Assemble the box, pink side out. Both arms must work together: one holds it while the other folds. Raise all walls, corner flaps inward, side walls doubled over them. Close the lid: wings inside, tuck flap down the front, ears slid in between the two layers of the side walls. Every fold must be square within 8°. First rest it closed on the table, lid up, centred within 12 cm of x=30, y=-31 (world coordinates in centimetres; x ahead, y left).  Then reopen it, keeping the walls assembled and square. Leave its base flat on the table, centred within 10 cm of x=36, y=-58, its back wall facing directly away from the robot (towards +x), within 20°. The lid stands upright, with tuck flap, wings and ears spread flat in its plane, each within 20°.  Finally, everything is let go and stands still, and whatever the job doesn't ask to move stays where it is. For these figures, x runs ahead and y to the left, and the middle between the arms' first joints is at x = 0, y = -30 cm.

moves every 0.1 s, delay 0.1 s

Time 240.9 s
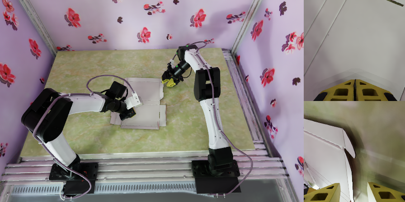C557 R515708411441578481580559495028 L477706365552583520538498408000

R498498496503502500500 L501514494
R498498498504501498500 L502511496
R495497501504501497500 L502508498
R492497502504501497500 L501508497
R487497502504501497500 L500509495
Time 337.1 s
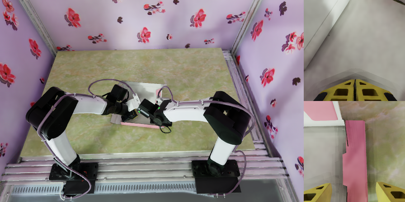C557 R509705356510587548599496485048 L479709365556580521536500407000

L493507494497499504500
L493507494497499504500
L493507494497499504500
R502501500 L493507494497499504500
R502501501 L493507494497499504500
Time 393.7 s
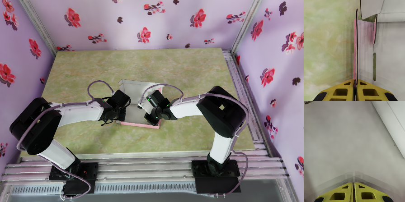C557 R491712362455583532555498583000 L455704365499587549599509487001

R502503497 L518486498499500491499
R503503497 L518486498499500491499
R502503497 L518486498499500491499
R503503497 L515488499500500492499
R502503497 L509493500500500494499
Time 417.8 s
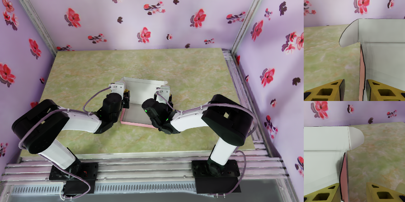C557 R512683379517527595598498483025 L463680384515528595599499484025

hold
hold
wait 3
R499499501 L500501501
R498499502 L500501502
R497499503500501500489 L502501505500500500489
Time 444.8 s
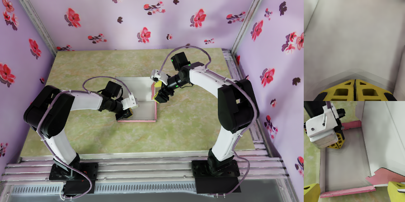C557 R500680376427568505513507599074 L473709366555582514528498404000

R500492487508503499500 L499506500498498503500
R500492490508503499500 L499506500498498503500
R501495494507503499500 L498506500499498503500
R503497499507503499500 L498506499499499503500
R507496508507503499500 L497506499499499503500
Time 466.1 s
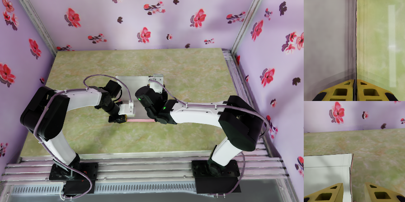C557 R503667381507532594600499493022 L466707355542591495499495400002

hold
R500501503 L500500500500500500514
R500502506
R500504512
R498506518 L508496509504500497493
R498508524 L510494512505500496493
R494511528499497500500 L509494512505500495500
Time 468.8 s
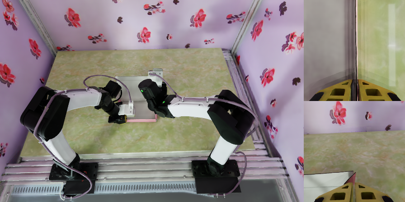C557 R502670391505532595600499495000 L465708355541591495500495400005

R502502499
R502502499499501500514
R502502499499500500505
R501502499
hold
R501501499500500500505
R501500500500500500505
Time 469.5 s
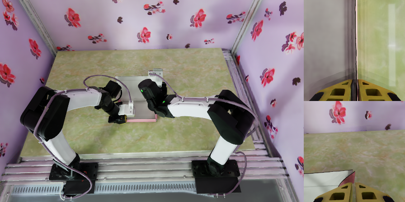C557 R502671391505533594600499495001 L465708355541591495500495400005

hold
R501500500500500500506
R501500499500500500506
R501500499500500500505
hold
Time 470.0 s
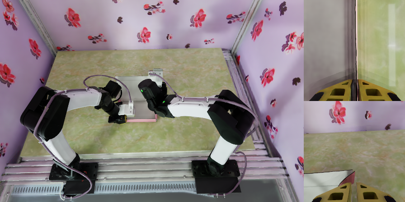C557 R502671391505533594600499495003 L465708355541591495500495400005

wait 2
R501500500500500500509
R501500499500500500509
R501500500500500500505
R500500500
hold
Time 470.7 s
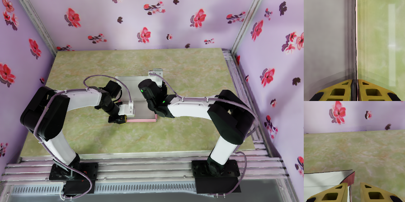C557 R502671391505533594600499495012 L465708355541591495500495400005

R500500499
R500500499500500500510
R500500499500500500510
R500502498500500500508
R500503496
R499510495500502499500
R498514495
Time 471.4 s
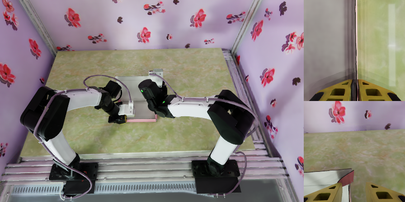C557 R503671390506533594600499494024 L465708355541591495500495400005

R498520496501504499500
R497526496501505498500
R496527498501505499500
R497523500502506499500
R498514502503505501500
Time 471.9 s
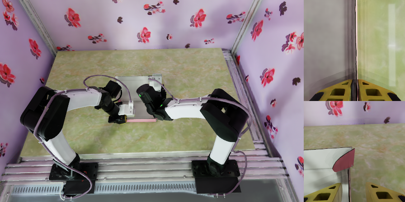C557 R502679389509535593600497492024 L465708355541591495500495400005

R498509502504504501500
R498504502504503501500
R499503501503503500500
R499504500502503500490
R499505500502503499490
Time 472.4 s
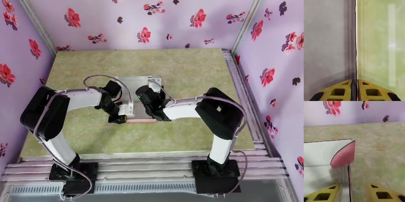C557 R502681390510534593599498490022 L465708355541591495500495400005

R499505500502502499494
R499505500502502499500
R498503500
hold
R500499500501501500493
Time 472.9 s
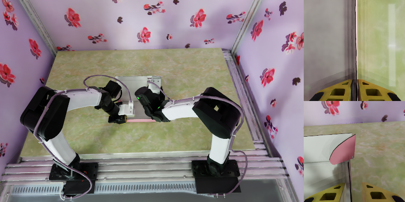C557 R502682390512533594599497488015 L465708355541591495500495400005

R500499500501500500493
hold
hold
R500502500
R500503499
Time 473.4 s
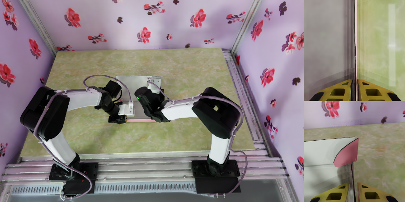C557 R502681390512532594599499488006 L465708355541591495500495400005

R500503499499500499495
R500502499499500499495
hold
hold
hold
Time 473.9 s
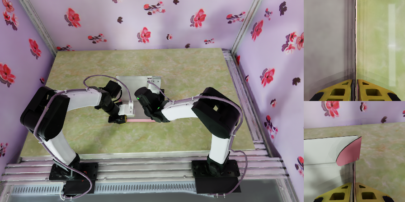C557 R502681390512532594599499488001 L465708355541591495500495400005

hold
hold
R500501500499500499514
R500501500499500499507
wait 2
R499498501
R499497501
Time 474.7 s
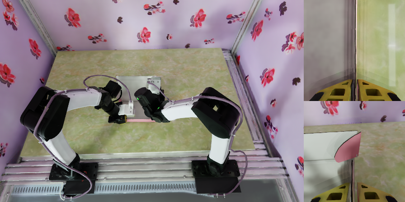C557 R502682389513533594599496488005 L465708355541591495500495400005

R499497501
R499497501501500501507
R499497501501500501507
R499497501
R499497501
R499497501
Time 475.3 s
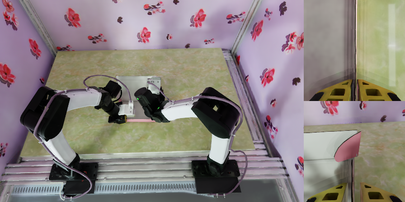C557 R502682389513533593599496488011 L466708355541591495500495400005

R499497501
R499497501501500501510
R499497500501500501510
R498495494501500501508
R498494488
R498491480
R501489475
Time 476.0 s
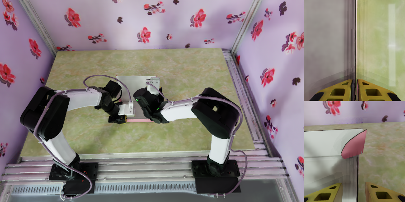C557 R500682388511533594599497489023 L466708355541591495500495400005

R505488477
R509487480
R512491487
R513495492
R512497494
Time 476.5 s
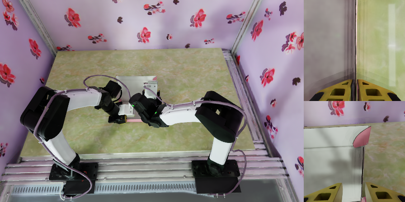C557 R498680382511532594599498489023 L466708355541591495500495400005

R511497495
R511496495
R510496495
R509497496
R507499497
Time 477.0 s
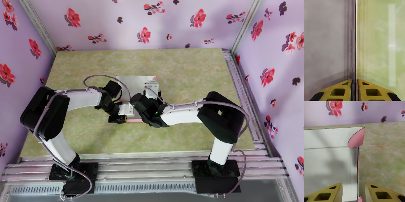C557 R500678381512532594599498488023 L466708355541591495500495400005

R504502498
R502503499
hold
hold
hold
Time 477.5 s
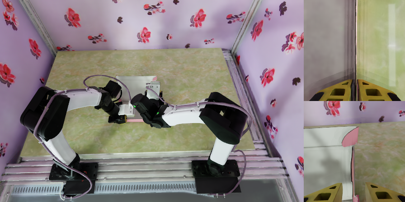C557 R501679380513532594599497488023 L466708355541591495500495400005

R500500501500498500500
R501501502500497501500
R501501504500494501508
R498499506500491503508
R496498510501489505508 L499500500500500500495
R494498513501488505505 L500500500500500500495
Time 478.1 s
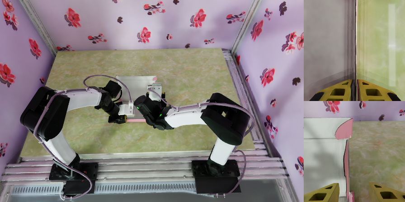C557 R504681380510533594599495491033 L466708355541591495500495400002

R491497516501487506500
R489496518501487506500
R487495518502488506500
R486494518502489505500
R486495513502490504500
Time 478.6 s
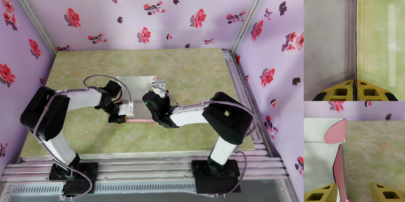C557 R505682384503534594600497498035 L466708355541591495500495400002

R488497510502491503500
R491498507501493503500
R493499506501494503500
R496499505501495503500
R498498504501495503500
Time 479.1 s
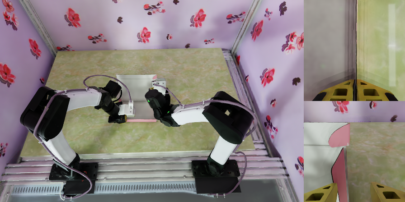C557 R505682386499534594600498502035 L466708355541591495500495400001

R497497504502495503500
R496494505502495503500
R493491505503495504500
R492489505503495504500
R492490504503495504500
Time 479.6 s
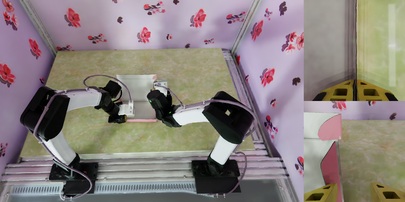C557 R507684386499535594600497502035 L466708355541591495500495400001

R492491504503496504500
R492491504503496504500
R493492504502496504500
R495494503501497503500
R497496502
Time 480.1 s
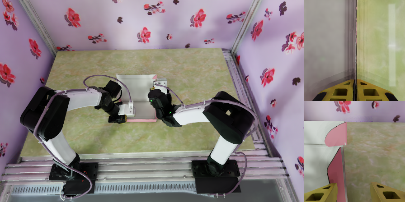C557 R505682387495534594600500506035 L466708355541591495500495400001

R498498501
hold
hold
hold
hold
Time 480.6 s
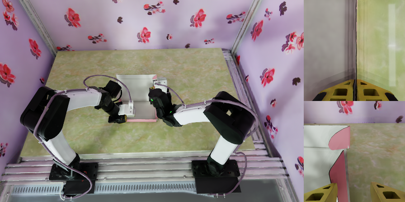C557 R505682387493533594600501507035 L466708355541591495500495400001

R500499499
R501499498
R501498494
R501497491500501499500
R500499490500503499509
R500502489499505497509
R499505489498508496515
R500505492498510496511
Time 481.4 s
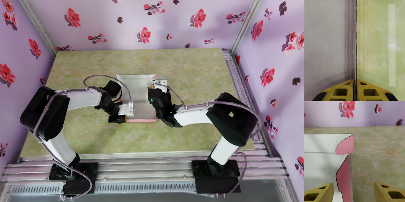C557 R504679386493531595600502507046 L466708355541591495500495400001

R499502495498512496516
R499502496499513496511
R500507496498513495512
R502514495497512493507
R504518496496510492505
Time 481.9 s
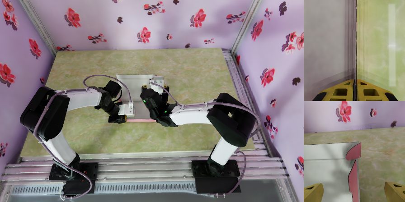C557 R501674384500530595600504499069 L466708355541591495500495400001

R505517496496508492500
R505516499497506493500
R504516501497505494500
R504517505497505494500
R504518509497504494500
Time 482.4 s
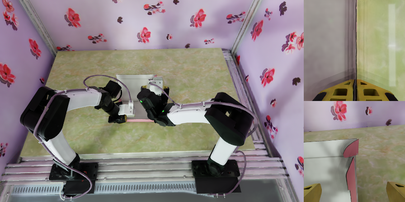C557 R501676384504531595600503494071 L466708355541591495500495400001

R503518512498504494500
R504518515498504495500
R501515516498503496500
R498513517499501497500
R496512515
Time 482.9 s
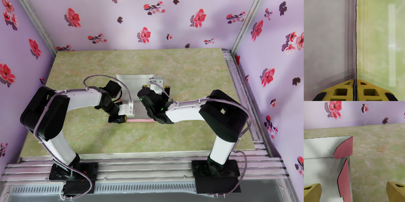C557 R503679388509532594600500491071 L466708355541591495500495400001

R496513513499500497500
R495512509498500497500
R494510506498499497500
R495510504498499497500
R496511503498500497500
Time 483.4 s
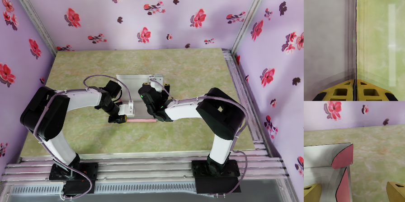C557 R503679391509532595600500491071 L466708355541591495500495400001

R496511503498500497500
R497512503498500497500
R498510502
R499507501499500498493
R499502501500501500493
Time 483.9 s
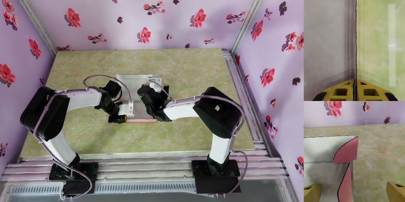C557 R502682391509533594600498491070 L466708355541591495500495400001

hold
hold
hold
hold
R501501499500500500485
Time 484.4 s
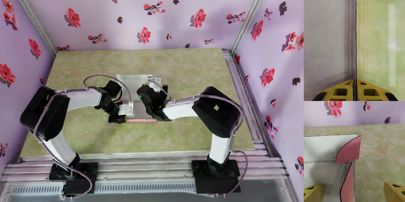C557 R502682392509533594600497491065 L466708355541591495500495400002

R501501499500500500485
R501501499500500500492
hold
hold
hold
R501501499500500500485
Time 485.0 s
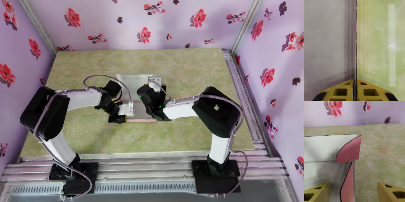C557 R502682392509533594600498491051 L466708355541591495500495400002

R501501499500500500485
R501501499500500499492
hold
R501501499
R501502499
R502502499500501499488
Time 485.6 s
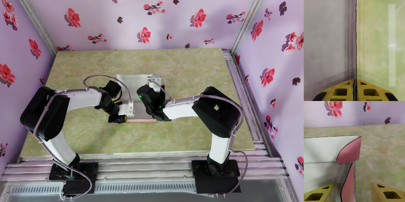C557 R502682392509532594600498491036 L466708355541591495500495400002

R502501499500501499487
R501501499500500499493
hold
hold
hold
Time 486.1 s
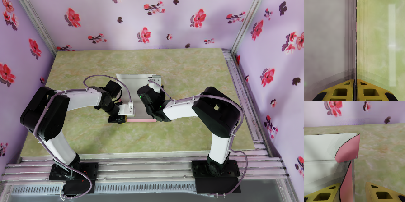C557 R502682392509533594600498491024 L466708355541591495500495400002

R501499501500501500490
R501500501500501500490
R500500500500500500494
R500500500
hold
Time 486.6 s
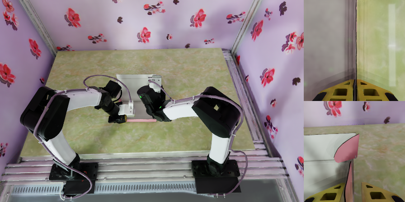C557 R502682392509532594600498491014 L466708355541591495500495400002

hold
R499500500500500500494
R500500500500500500494
hold
hold
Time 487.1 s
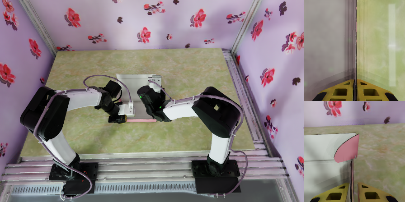C557 R502682392509532594600498491006 L466708355541591495500495400002

hold
hold
R500500500500500500494
R500500500500500500494
hold
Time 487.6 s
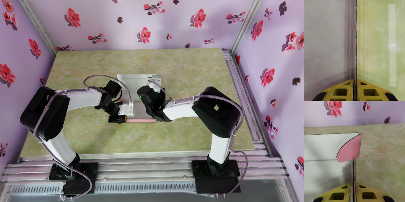C557 R502682392509532594600498491001 L466708355542591495499495400002

hold
hold
L499500500500500500514
L499500500500500500505
hold
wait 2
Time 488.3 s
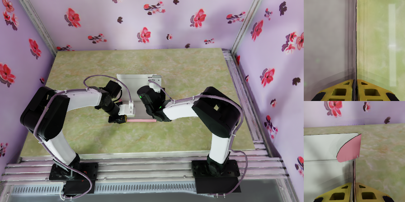C557 R502682392509532594600498491001 L466708355542591495499495400003

hold
hold
L500500500500500500505
L500500500500500500505
hold
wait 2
